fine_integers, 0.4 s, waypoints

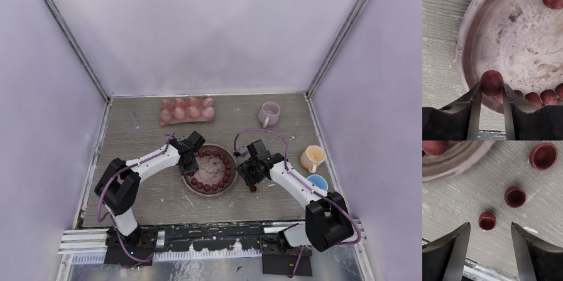R 250 -177 76, 24 22 -95, 67 -74 0, 55. L 280 94 63, 25 1 -97, 35 -93 9, 28. Camera -105 -13 1002, 50 2 -86, 5 -100 0
24976,-17727,7627,-27903,-10677,-4660,5469,27954,9359,6270,30234,5692,3915,2763

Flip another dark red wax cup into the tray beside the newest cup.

22931,-18954,6439,-28877,-10418,-2564,5538,28152,9493,5785,31002,6332,3990,2300
